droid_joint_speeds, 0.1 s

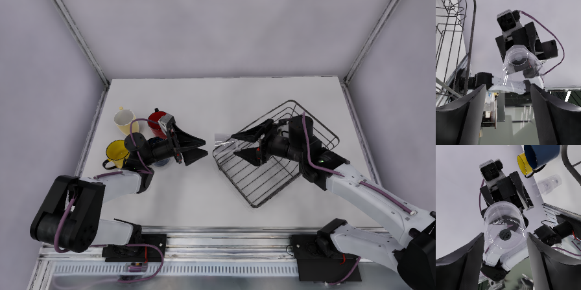R joints 31 65 42 1 -26 98, 243 -26 256, 47 82 -33, -42 -12 -90, 51. L joints -14 81 22 62 55 -95, 249 78 228, 35 -94 4, 3 6 100, 54. Camera -113 13 858, 50 3 -86, 1 -100 -3

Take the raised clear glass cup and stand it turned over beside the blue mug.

[0.01, 0.00, 0.00, 0.00, 0.01, 0.01, 0.87, -0.31, 0.08, 0.08, -0.03, -0.30, 0.03, 0.38]
